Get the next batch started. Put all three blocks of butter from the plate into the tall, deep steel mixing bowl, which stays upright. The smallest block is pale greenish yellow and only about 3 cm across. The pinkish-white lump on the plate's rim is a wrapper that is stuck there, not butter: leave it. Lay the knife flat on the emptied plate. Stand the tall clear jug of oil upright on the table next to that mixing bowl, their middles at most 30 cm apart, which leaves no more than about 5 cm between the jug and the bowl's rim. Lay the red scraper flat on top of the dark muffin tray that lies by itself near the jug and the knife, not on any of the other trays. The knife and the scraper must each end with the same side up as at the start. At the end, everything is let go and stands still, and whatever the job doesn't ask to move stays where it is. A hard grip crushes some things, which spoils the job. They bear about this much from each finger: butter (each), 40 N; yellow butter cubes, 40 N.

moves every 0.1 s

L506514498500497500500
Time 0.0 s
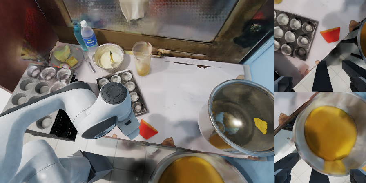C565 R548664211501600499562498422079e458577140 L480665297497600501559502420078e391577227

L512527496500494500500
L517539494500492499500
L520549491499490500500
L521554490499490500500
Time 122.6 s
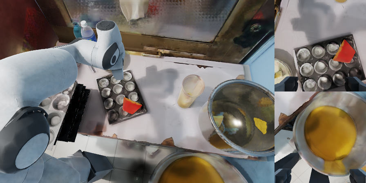C565 R548664211501600499562498422079e458577140 L476675370509600501508500400064e427575270

L453509513498502501500
L454510514498502501500
L454511515498502501500
L454512516498503501500
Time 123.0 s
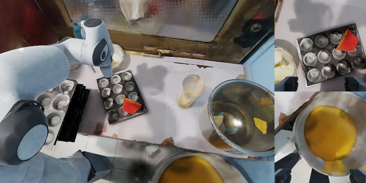C565 R548664211501600499562498422079e458577140 L461677375508600499507499400064e425575272

L454512517498503501500
L454512519497503501500
L455511521497502501500
L456510522497502501500
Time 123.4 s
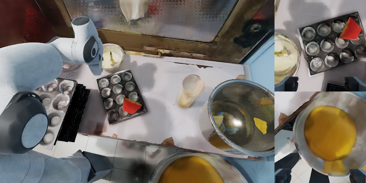C565 R548664211501600499562498422079e458577140 L447680379507600497504497400064e423576275

L456510523498502501500
L455511523498503502500
L455511523498503502500
L454511524497503502500
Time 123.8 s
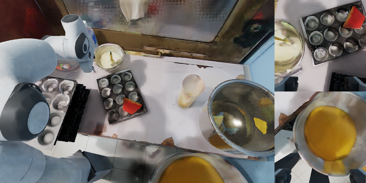C565 R548664211501600499562498422079e458577140 L434682384506600496503495400064e421578280

L454511524497503502500
L454511524497503502500
L453511525497503502500
L453511525498502502500
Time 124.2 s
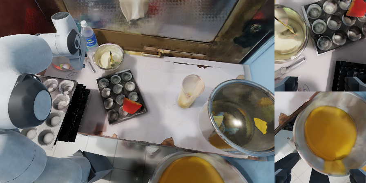C565 R548664211501600499562498422079e458577140 L422685389505600493501493400064e420580285

L453511525498502503500
L453511524498503503500
L452512524497503503500
L452511524497503503500
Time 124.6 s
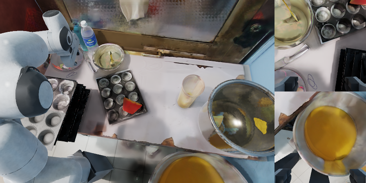C565 R548664211501600499562498422079e458577140 L408687394504600492499492400064e417584291

L451513525497503503500
L451515525497503503500
L452517524497503503500
L453520524498503503500
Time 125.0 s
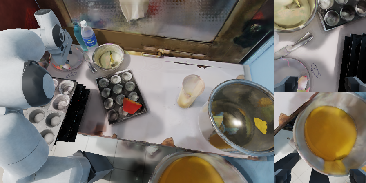C565 R548664211501600499562498422079e458577140 L394691400502599490497490401064e414589298

L454523524498502503500
L455525523498502503500
L457528523498502502500
L458531522498502502500e478534529
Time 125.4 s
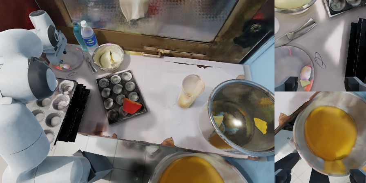C565 R548664211501600499562498422079e458577140 L382697404501599489496489401064e410595305

L460533522498502502500e476535528
L462536521
L464538520
L467537520
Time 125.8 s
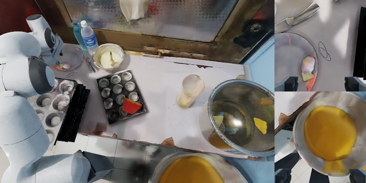C565 R548664211501600499562498422079e458577140 L372707408501599488496488401064e404603311

L476529517
L479526516e479528514
L482522515e479525511
L483519514
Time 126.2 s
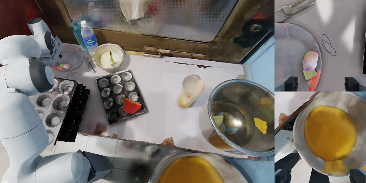C565 R548664211501600499562498422079e458577140 L367714411501599487494487401064e400610315

L482517512
L485516511
L488514511
L490513510e485516504
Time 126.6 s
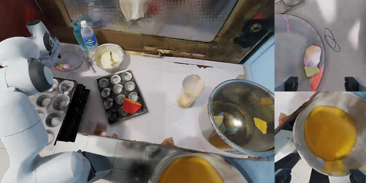C565 R548664211501600499562498422079e458577140 L364718412501599487494487401064e396614316

L490512510e483516503
L489511509
L488511508
L491509507500498502500
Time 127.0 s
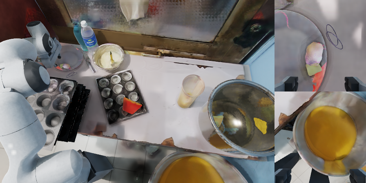C565 R548664211501600499562498422079e458577140 L362720413501599487493487401064e393616316

L494507506500498502500
L496505506
L497504505500499503500
L496503504500498503500
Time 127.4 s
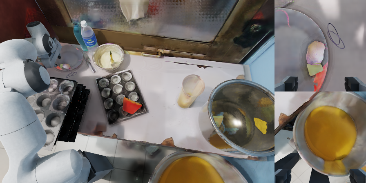C565 R548664211501600499562498422079e458577140 L362721414501599487493487401064e393617317

L496503504500498503500
L497503503
L498503503
L499502502
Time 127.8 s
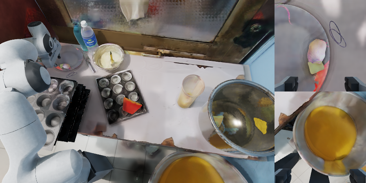C565 R548664211501600499562498422079e458577140 L361721414499599487495487401064e392618317

hold
hold
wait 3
L501506498
L501513498
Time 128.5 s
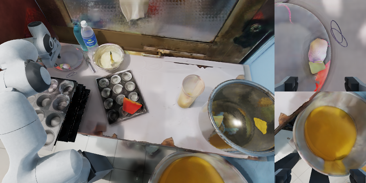C565 R548664211501600499562498422079e458577140 L361722415499599487495487401064e392619318

L501522498
L500528498
L500524500e490513502
L499522501e489513502
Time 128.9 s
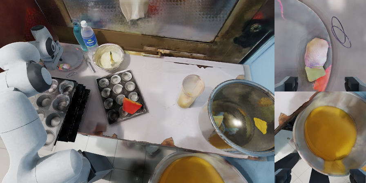C565 R548664211501600499562498422079e458577140 L361729413499599486495486401064e391622319

L499519502
L498516503
L499514503
L500512503
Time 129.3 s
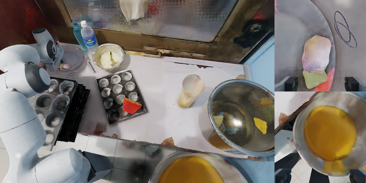C565 R548664211501600499562498422079e458577140 L361733413500599486495486401064e389625319

L500511503
L500511503e492509500
L500512503e491509500
L500512503
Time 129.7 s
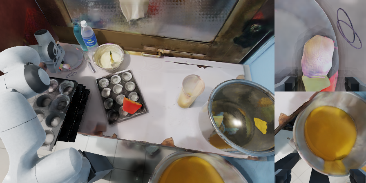C565 R548664211501600499562498422079e458577140 L361735413499599486495486401064e388626319

L499509503
L499506503
L500504503
L500502503
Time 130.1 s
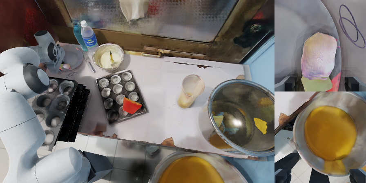C565 R548664211501600499562498422079e458577140 L361737414499599486495486401064e387628319

L501502502
L500502501
hold
hold
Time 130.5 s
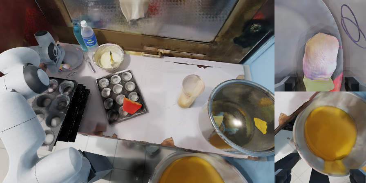C565 R548664211501600499562498422079e458577140 L361737414499599487495487401064e387628319

L500501500500500500495
L500501500500500500495
L500501500500499500495
L500501500500499500495
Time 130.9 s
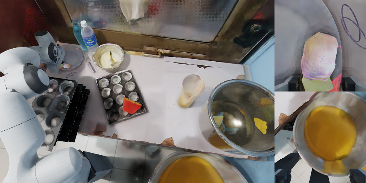C565 R548664211501600499562498422079e458577140 L361738414499599488496488401055e387628319

L500501499500500500495
L500501499500500500495
L500500499500500500495
L500500499500500500495
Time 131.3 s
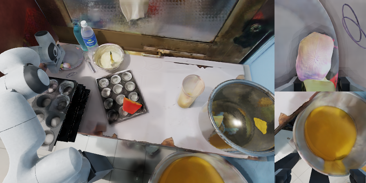C565 R548664211501600499562498422079e458577140 L361738414499599488496488401044e387628319

L500500499500500500495
L500500499500500500495
L500500499500500500495
L500500499500500500495
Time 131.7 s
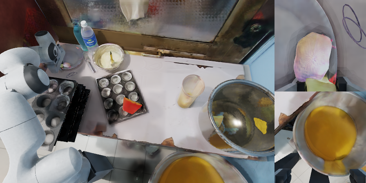C565 R548664211501600499562498422079e458577140 L361738415499599488496488401037e387628319

L500500498499500500495
L500500498499500500495
L499500498499500500508
L499500498
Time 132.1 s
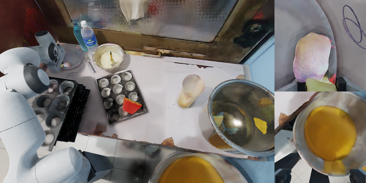C565 R548664211501600499562498422079e458577140 L361738415499599488496488401036e387628319

L499500498
L499500498
L499500498
L499500498
L499500498
L499500498
L499500498
L499500498
L499500498
L499500498
L499500498
L499500498
hold
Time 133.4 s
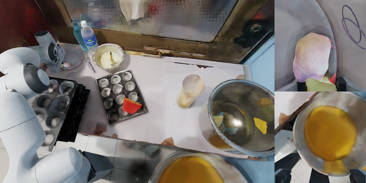C565 R548664211501600499562498422079e458577140 L361738414499599487496487401036e387628319

hold
hold
L499500499500500500506
L499501500
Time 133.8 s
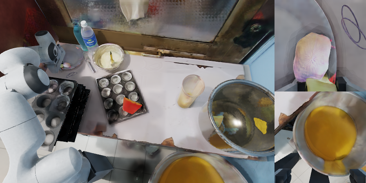C565 R548664211501600499562498422079e458577140 L361738414500599487496487401036e387628319

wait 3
L499500500
L499499500
L499498500
L499497500
L499496500
L499495500
L499495500e495497497
L499495500e495497497
L499495500
L500495500
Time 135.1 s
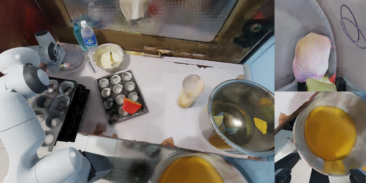C565 R548664211501600499562498422079e458577140 L361737414499599487495487401036e386628319

L500495500
L500496501
L500496501
L500496501
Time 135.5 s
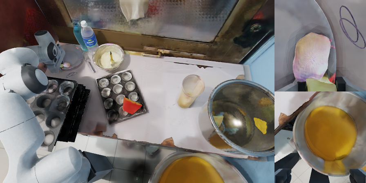C565 R548664211501600499562498422079e458577140 L361737414500599486495487401035e386628319

L500497501501500500506
L500495501
L500492501
L500488501
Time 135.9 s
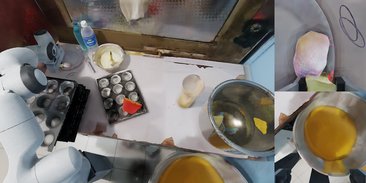C565 R548664211501600499562498422079e458577140 L360736414500599487496487401034e385628318

L502485501501501500506
L508466500
L512448499
L521434494
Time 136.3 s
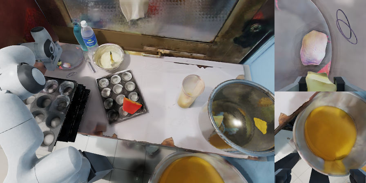C565 R548664211501600499562498422079e458577140 L359728415499599487497487401033e385624317

L530427489
L541430483
L550436478
L556444473
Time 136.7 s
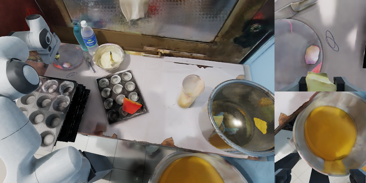C565 R548664211501600499562498422079e458577140 L365710414498599488497488401033e389611312

L560450471500500497500e522446466
L559459470
L556467471501499497500
L550473473501499497500
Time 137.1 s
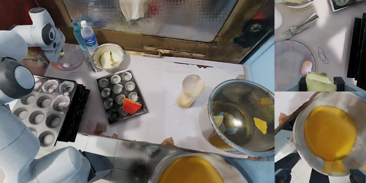C565 R548664211501600499562498422079e458577140 L381695407498599487497487401033e395598303

L549479474502499497500
L550483475503499496500
L550486477503499496500
L552487478504499496500
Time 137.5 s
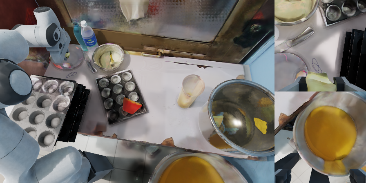C565 R548664211501600499562498422079e458577140 L393690401500599487499487401033e399591297

L553488479504499497500
L552489479505499497500
L552489479505499497500
L552488479505498497500
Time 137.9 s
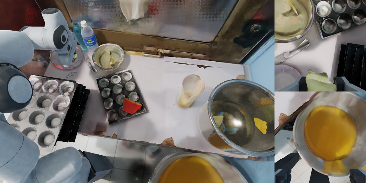C565 R548664211501600499562498422079e458577140 L405688396501599489500489401033e403586293

L550488479505498497500
L551488479505498497500
L552488479505498496500
L550488480505499496500
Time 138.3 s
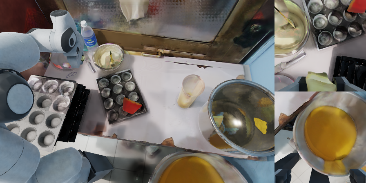C565 R548664211501600499562498422079e458577140 L420684390503600491502491400033e409581287

L550488480505499496500
L550488480505498497500
L549488480505498497500
L550488480505498496500
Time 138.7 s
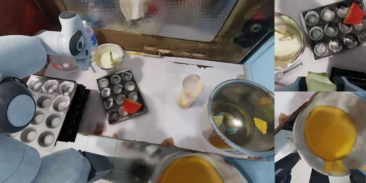C565 R548664211501600499562498422079e458577140 L433681384504600493504493400033e413578281

L551488480505498496500
L549488481505498496500
L550488481505498496500
L550488481505498496500
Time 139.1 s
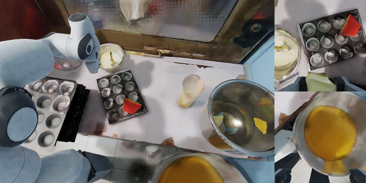C565 R548664211501600499562498422079e458577140 L446678379506600495506494400033e417576276

L549488481505498496500
L549488481505499496500
L550488481505499496500
L549488481505498496500
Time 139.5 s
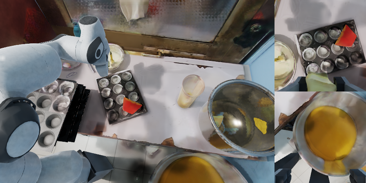C565 R548664211501600499562498422079e458577140 L459675374507600497507497400033e421575272

L549488481505498496500
L550487481505498496500
L549487482505498496500
L549487481504498496500
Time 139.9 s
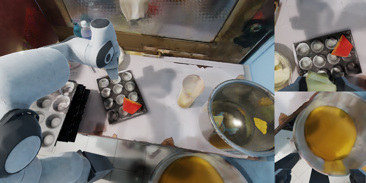C565 R548664211501600499562498422079e458577140 L470673369507600499509499400033e424574268

L550487481504498495500
L549488482504498495500
L550488482504498495500
L550488481504498495500
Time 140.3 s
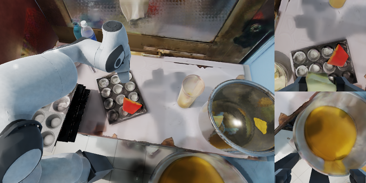C565 R548664211501600499562498422079e458577140 L484670363508600502511501401033e426573265

L550488482504499495500
L551487482504499495500
L552486483504499494500
L551485484504498494500
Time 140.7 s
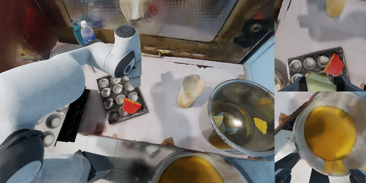C565 R548664211501600499562498422079e458577140 L497667357510599504513503401033e428573263

L553484485504498495500
L553484485503499495500
L553484486503499495500
L554485487503499495500
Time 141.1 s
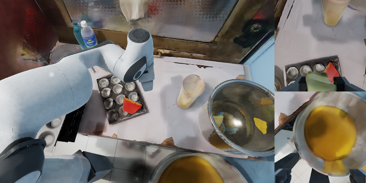C565 R548664211501600499562498422079e458577140 L509664351511599507516506401033e430573262

L555486487503499495500
L555488488502500495500
L557488487502500494500
L558489487501500494500
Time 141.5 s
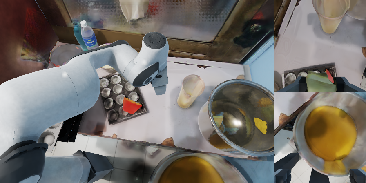C565 R548664211501600499562498422079e458577140 L521660346512599511518509402033e431574263

L557489487501500494500
L558489487500500494500
L559489486500500494500
L558489486500500494500e515510523
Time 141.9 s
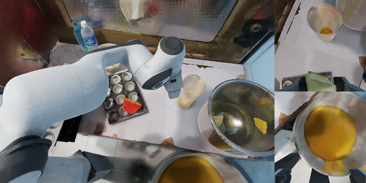C565 R548664211501600499562498422079e458577140 L534657341514598514520511403033e433575267

L558490485499500495500e518511523
L558490484499500496500
L555491485499500497500
L555492485499499497500
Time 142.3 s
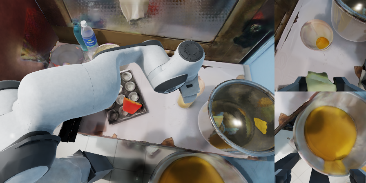C565 R548664211501600499562498422079e458577140 L548654335516597516522513403033e437577271

L556493485499499497500
L555494485499500497500
L556495483498500497500
L557496482498500497500
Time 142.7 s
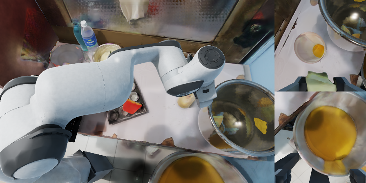C565 R548664211501600499562498422079e458577140 L560652329517597518523514404033e443580275

L555497483498500498500
L556498482
L557499481
L556499481
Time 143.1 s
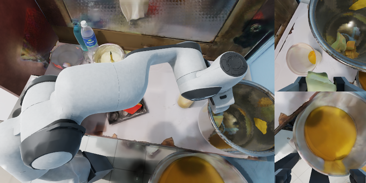C565 R548664211501600499562498422079e458577140 L573650323518597519524514404033e450585279

L557501480498501498500
L557502479
L556502479
L557503478
